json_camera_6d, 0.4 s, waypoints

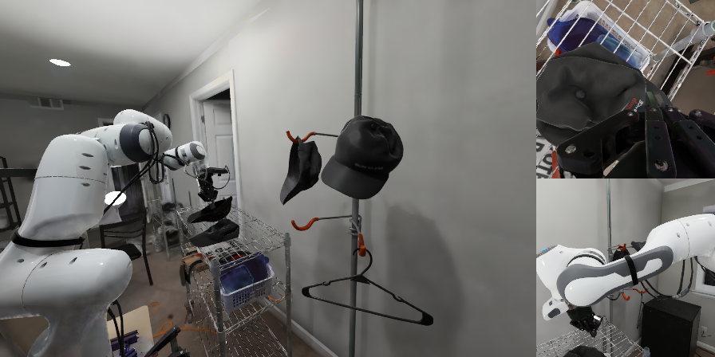R -282 142 960, 32 94 -15, -40 -1 -92, 0. Camera 444, -4 -99 -15
{"arm": {"position": [-0.282, 0.142, 0.960], "rotation": [0.861, -0.350, -0.368, -0.397, -0.009, -0.918], "gripper": 0.000}}

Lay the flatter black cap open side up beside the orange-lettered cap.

{"arm": {"position": [-0.330, 0.164, 0.928], "rotation": [0.782, -0.614, 0.108, -0.065, -0.251, -0.966], "gripper": 0.000}}
